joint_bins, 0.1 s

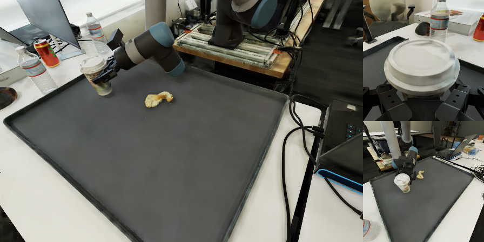R joints -205 -44 123 -231 -115 13, 582 -234 98, 55 -72 -42, -79 -61 0, 77. Camera 874 370 454, -53 -43 -73, -57 82 -7

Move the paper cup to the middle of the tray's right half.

128 128 128 128 128 128 231
